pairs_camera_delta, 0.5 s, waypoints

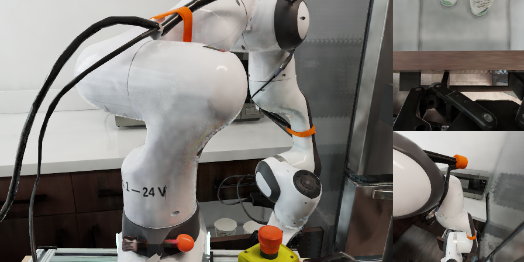R 222 362 1006, -11 71 70, 99 1 16, 88. Camera 443, -1 -94 -34

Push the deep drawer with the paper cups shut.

position x=-25 y=-42 z=+119 rotation rx=+12.9 ry=+0.8 rz=+0.1
